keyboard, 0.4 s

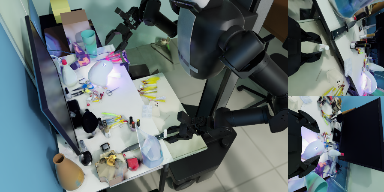R -201 836 1039, -65 58 -49, -59 1 81, 92. L 118 1113 634, -73 67 13, 19 1 98, 32. Camera 1047, 0 77 64, 100 0 0

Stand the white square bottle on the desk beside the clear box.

L> d1 r12 w3 x32
